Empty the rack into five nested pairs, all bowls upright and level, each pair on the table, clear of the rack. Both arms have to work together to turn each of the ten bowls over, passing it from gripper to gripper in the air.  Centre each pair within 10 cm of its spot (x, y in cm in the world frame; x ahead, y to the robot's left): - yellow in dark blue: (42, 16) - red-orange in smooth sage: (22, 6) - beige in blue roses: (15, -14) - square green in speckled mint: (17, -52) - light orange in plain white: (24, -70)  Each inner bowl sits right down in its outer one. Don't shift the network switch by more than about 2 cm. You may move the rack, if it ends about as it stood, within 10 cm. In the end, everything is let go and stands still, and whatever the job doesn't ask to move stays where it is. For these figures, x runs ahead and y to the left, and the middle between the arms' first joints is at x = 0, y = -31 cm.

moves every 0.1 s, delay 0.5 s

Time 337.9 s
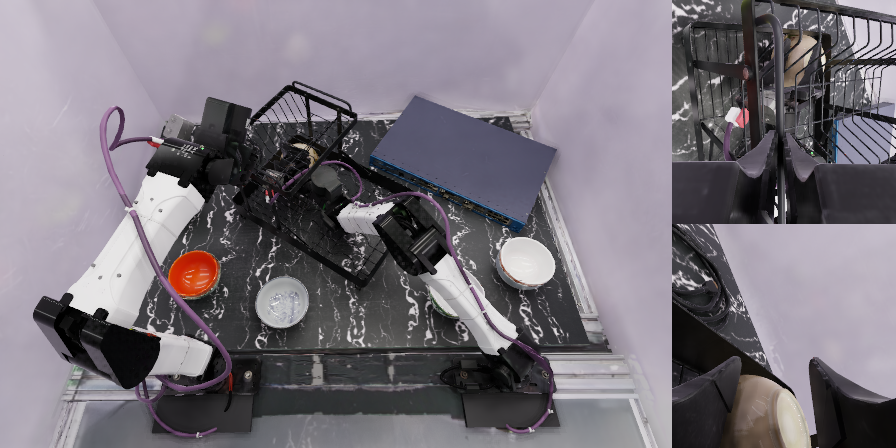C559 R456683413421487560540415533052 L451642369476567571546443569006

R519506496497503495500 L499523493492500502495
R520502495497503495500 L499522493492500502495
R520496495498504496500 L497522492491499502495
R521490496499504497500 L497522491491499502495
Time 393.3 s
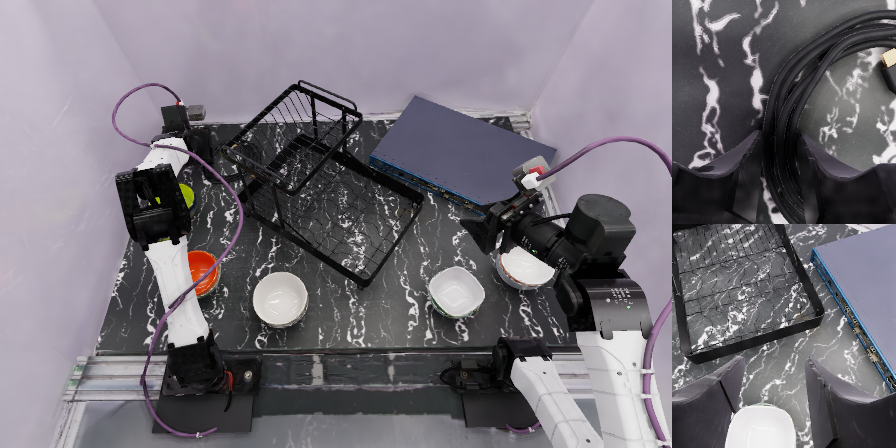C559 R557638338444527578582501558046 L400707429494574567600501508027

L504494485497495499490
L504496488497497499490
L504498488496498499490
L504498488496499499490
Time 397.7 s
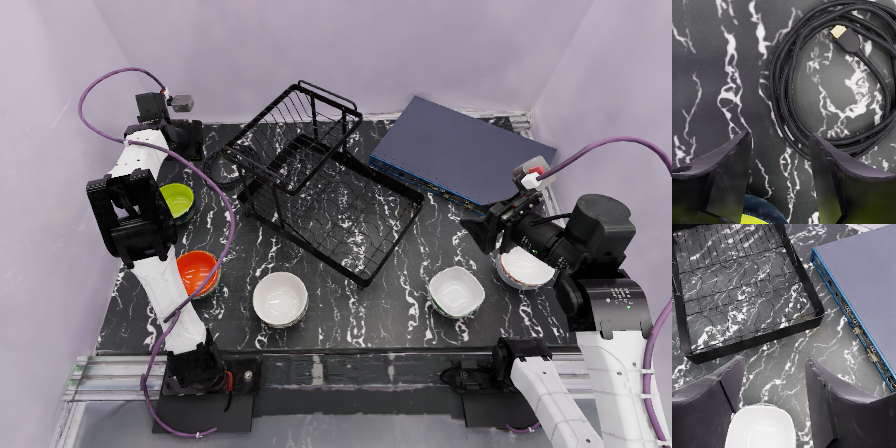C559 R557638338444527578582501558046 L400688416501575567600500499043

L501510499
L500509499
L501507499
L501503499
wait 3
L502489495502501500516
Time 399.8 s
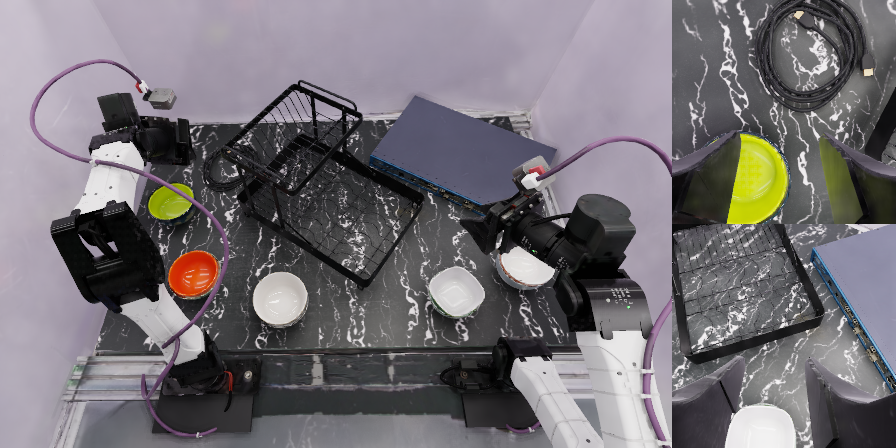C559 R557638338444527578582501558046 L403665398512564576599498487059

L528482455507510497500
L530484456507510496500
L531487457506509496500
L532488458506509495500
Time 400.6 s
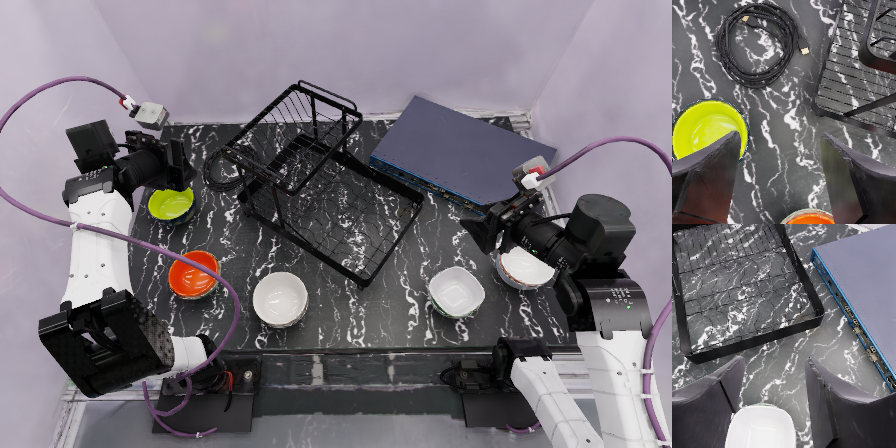C559 R557638338444527578582501558046 L416648374526550583596498471059

L535495459504509494500
L534496462503509493500
L531499467502508493500
L527504472500507493500
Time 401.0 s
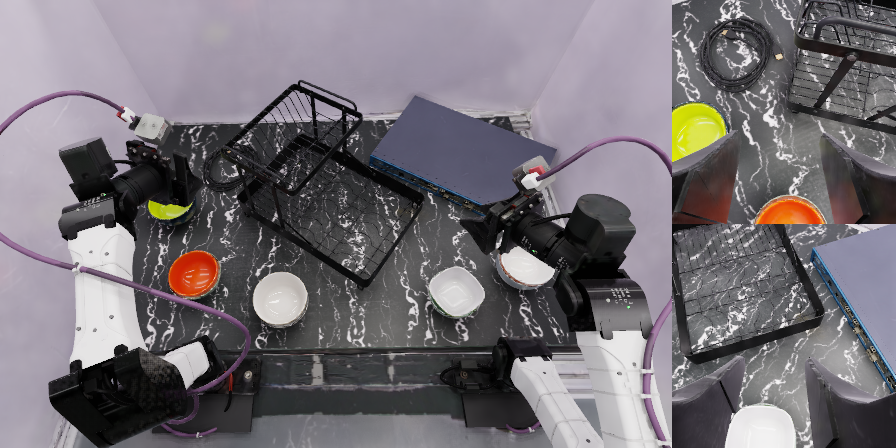C559 R557638338444527578582501558046 L423642363532542585594500465059

L523507476499506493500
L517509483497505494500
L515509486497505494500
L514510487497504495500
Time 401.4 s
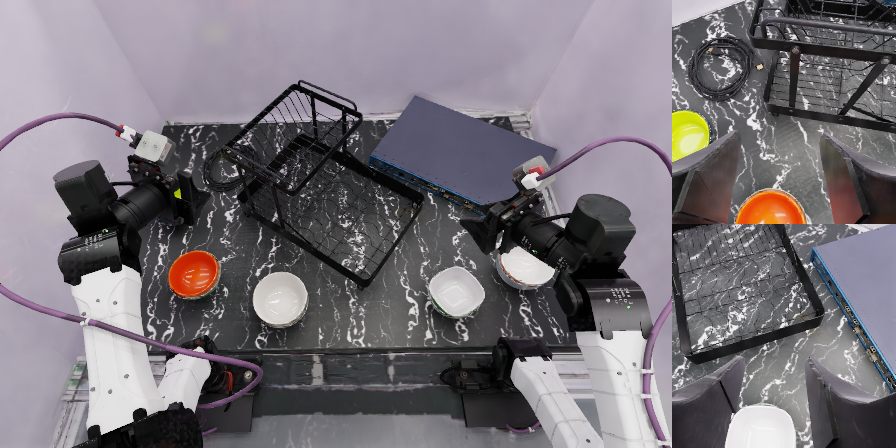C559 R557638338444527578582501558046 L431635352537533587591504459059

L513510487497504495500
L513511488497504495500
L511510489497504495500
L511510490496504495500
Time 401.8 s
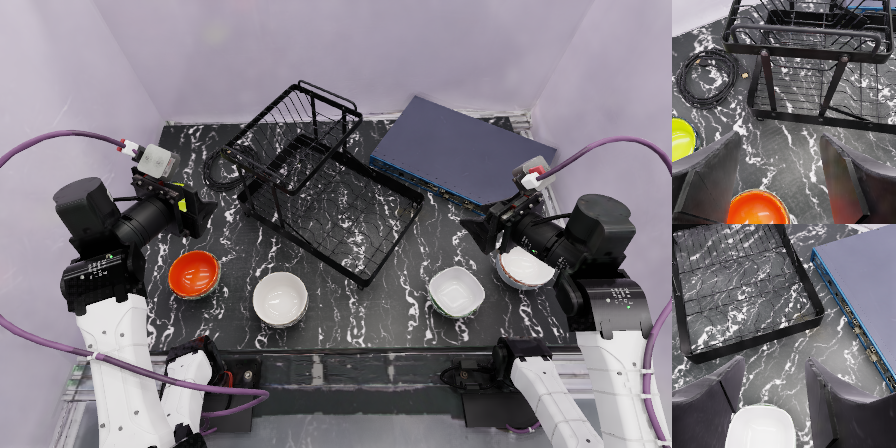C559 R557638338444527578582501558046 L436633345541528587590504456059

L511510490496503495500
L509511492496503496500
L508511494496502496500
L506512496496502496500
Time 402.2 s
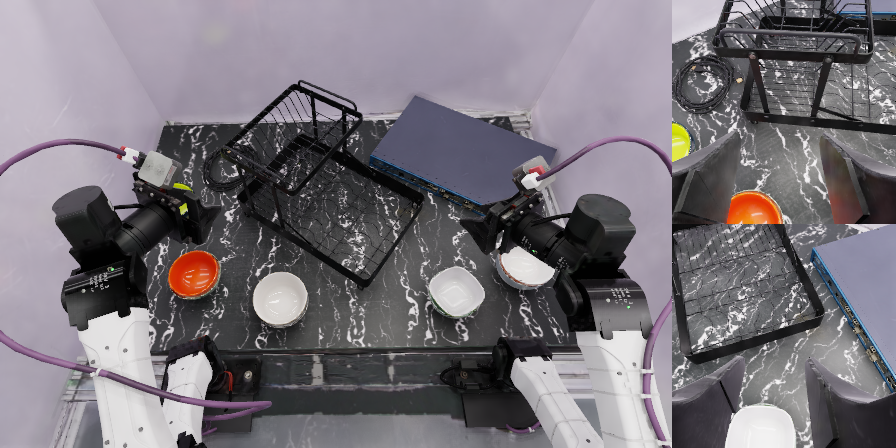C559 R557638338444527578582501558046 L439631342543525587589505454059

L505513497495502496500
L504513497496502497500
L504512497496502497500
L504510497496501497500
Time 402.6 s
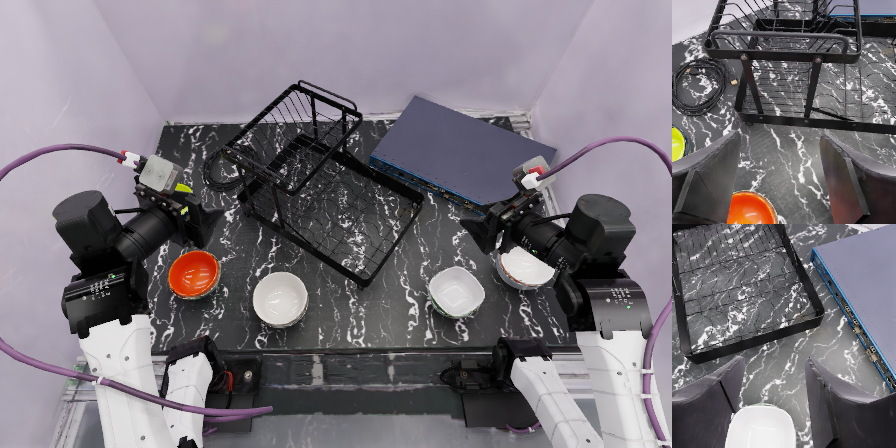C559 R557638338444527578582501558046 L440631340545524586588504453059

L503506498498501498500
L502502499
hold
hold
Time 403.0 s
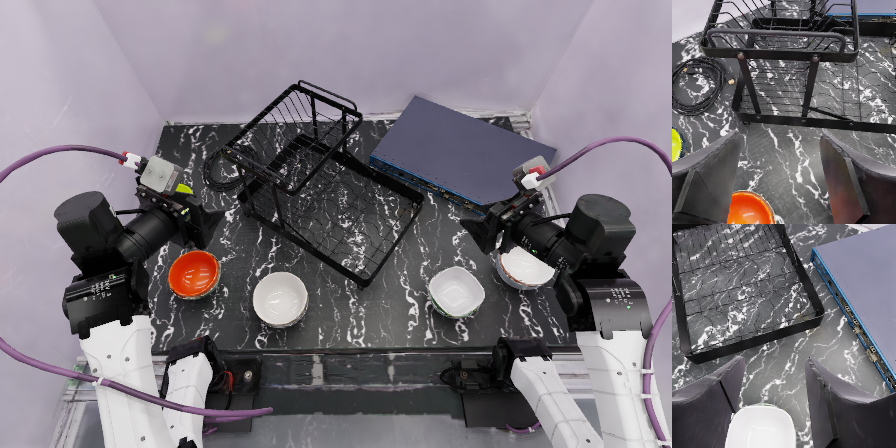C559 R557638338444527578582501558046 L441632340545525586588503452059

hold
hold
R504509501494504499460
R508518502488508498460
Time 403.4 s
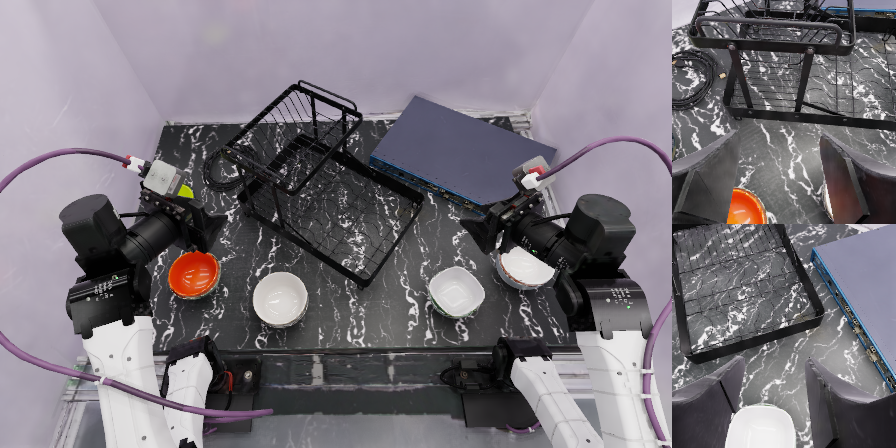C559 R557638338444527578582501558046 L442634340547526585588500452059

R513527500482512496467
R516531497478514496500
R518529492478516496500
R519525488478517496500
R519524483479518495500
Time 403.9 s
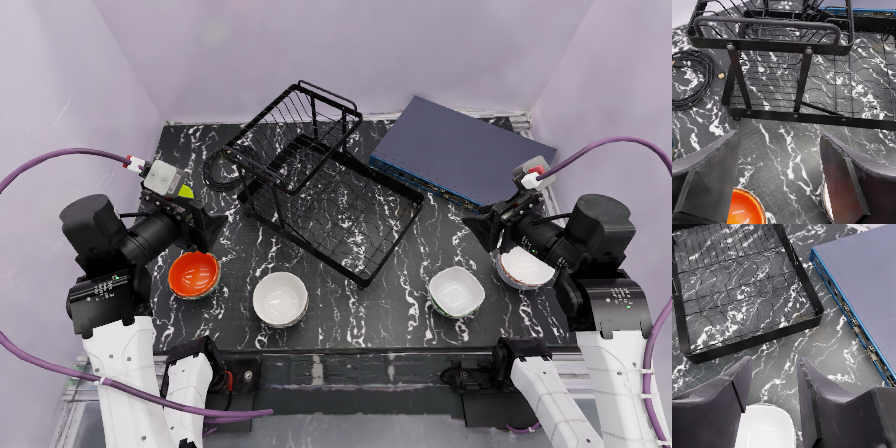C559 R558639338445528579582502557019 L442634340547526584587499452059

R519524481478518495500
R520525478478519495500
R521525477478519495500
R520524475479520495500
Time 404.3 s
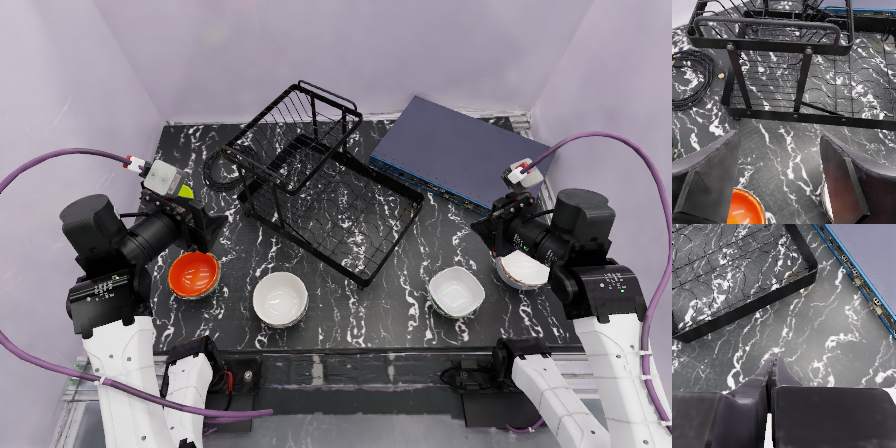C559 R562650338456547577589508545000 L442634339547526584587499451059

R519523474479519494500
R518522473479519494500
R518522474479520494500
R515514480485516496500
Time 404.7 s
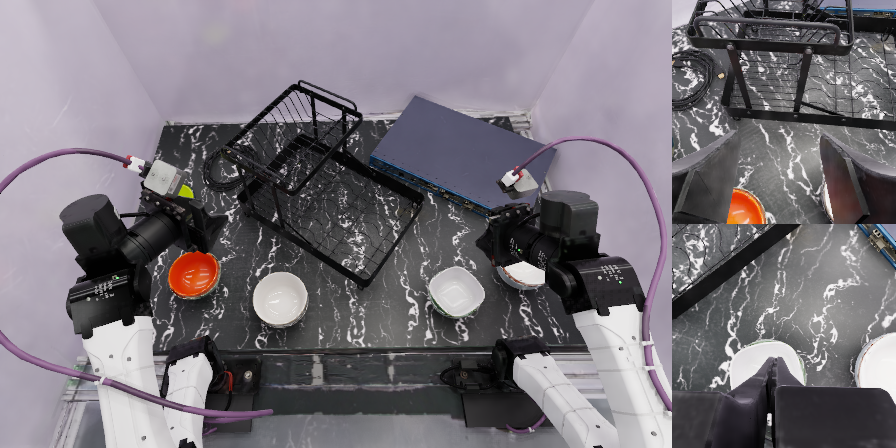C559 R566658333470565570595512530000 L442634339547526584587499451059

R513512482487515496500
R511511483488513496500
R510513484488512496500
R508511486489510496500
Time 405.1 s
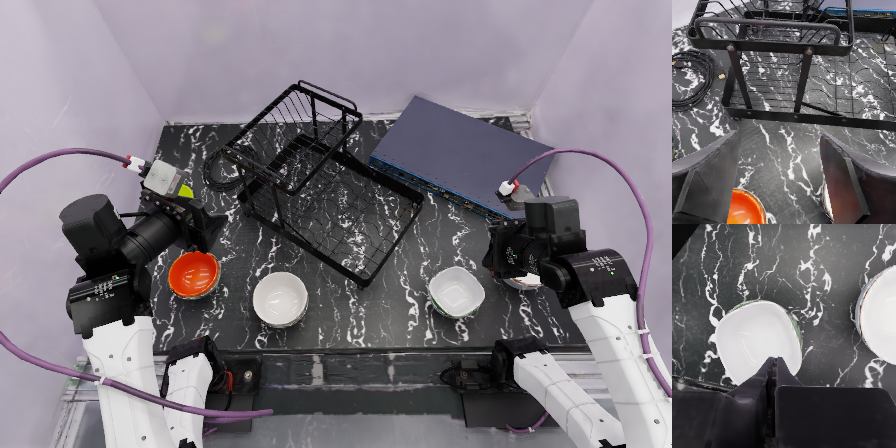C559 R571667327485580558599510512000 L442634340547526584587500451059

R507511487490509496500
R507510488491508497500
R506511488491508497500
R507512488491508497500
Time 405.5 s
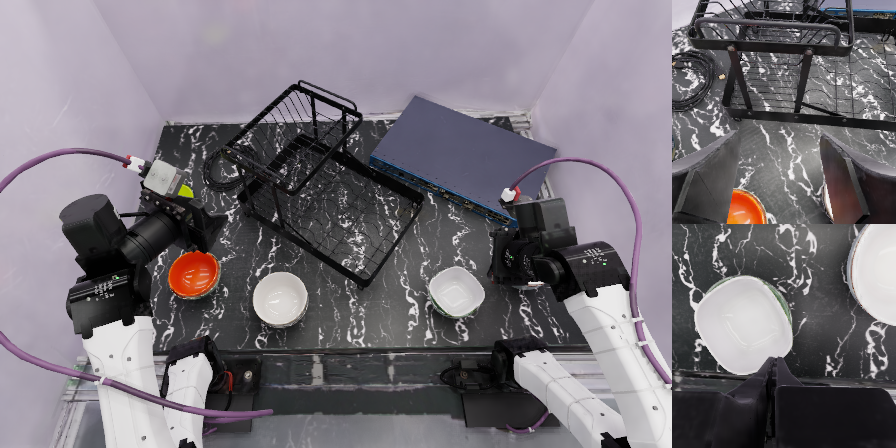C559 R574671322494587549600507499000 L442634340547526585587500451059

R507513488491508496500
R507513487491507496500
R506510488492506497500
R505507490494504497500
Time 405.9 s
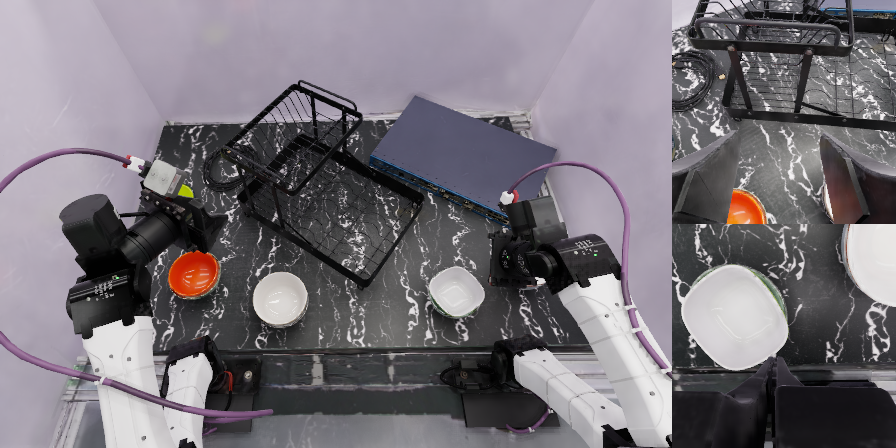C559 R574674320499591542600505492000 L442634340547526585587500451059

R505505491495503498500
R505504491496503498500
R505504491496502498500
R504504491496502498500
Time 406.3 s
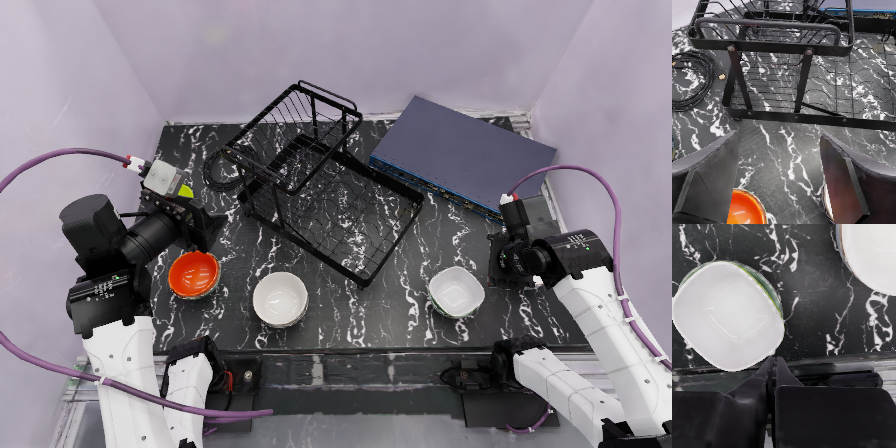C559 R575676319503593537599503486000 L442634340547526585587500451059

R504504492497502498500
R503503494498501498500
R502501496
hold
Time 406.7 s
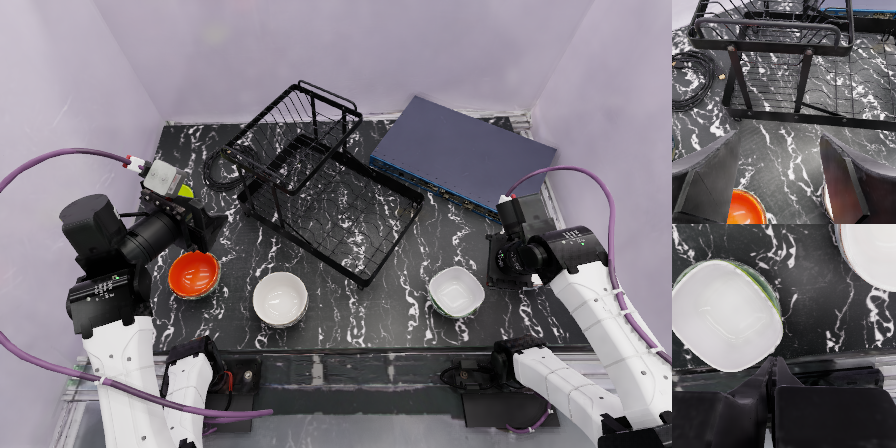C559 R575677319504594534599502484000 L442634340547526585587500451059

hold
hold
hold
hold
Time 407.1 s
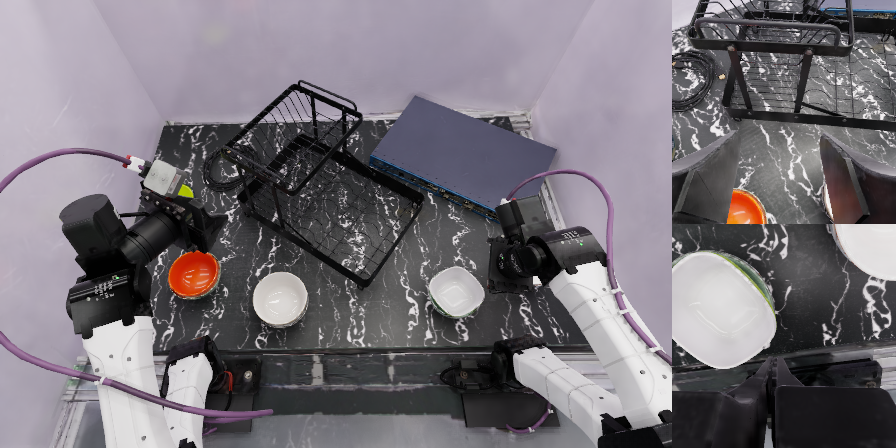C559 R576678317506595531598499483000 L442634340547526585587500451059

hold
R499507503
R498515504
R498520505
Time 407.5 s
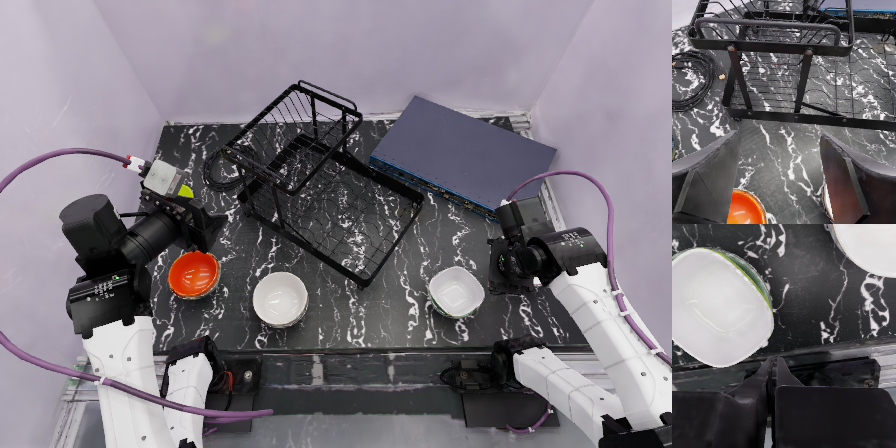C559 R577678317507595531598499483000 L442634340547526585587500451059

R497519509
R497511511504501501500
R497509512504501501500
R497508510504500501500
R498507508503500501500
R498506507
R498504508503500501500
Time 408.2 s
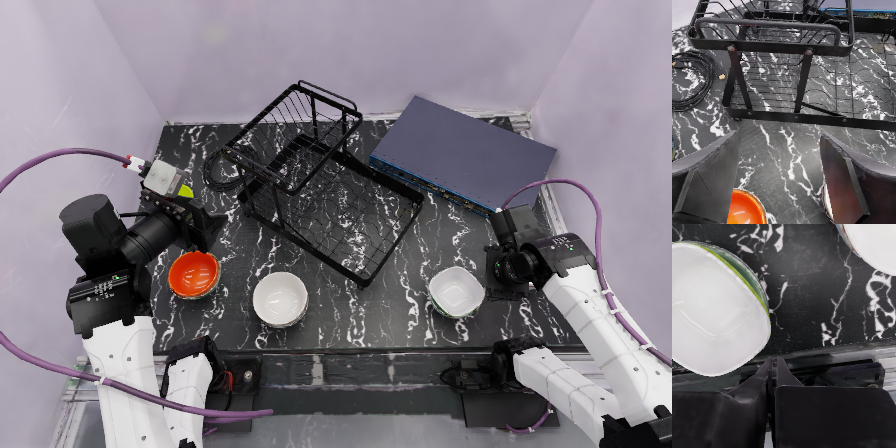C559 R577684315507596528599498483000 L442634340547526585587500451059

R498505508
R498506507
R498505507
R498505506
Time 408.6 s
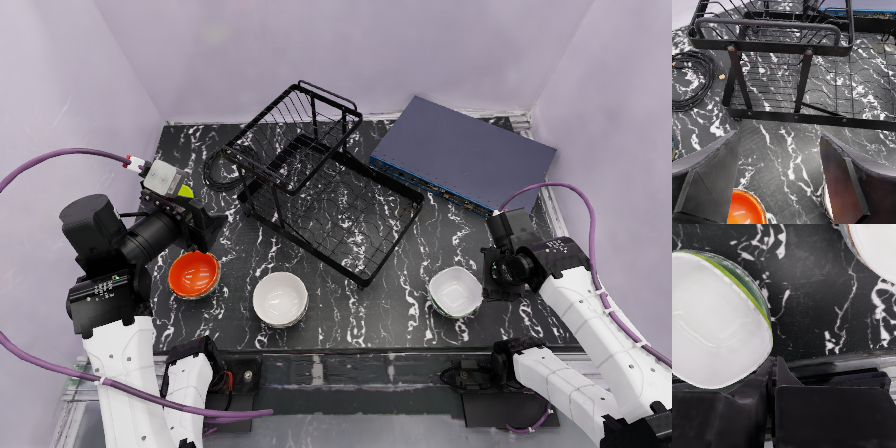C559 R576687316507595529598498483000 L442634340547526585587500451059

R497504507
R497504506
R497503507
R497502507502500502500
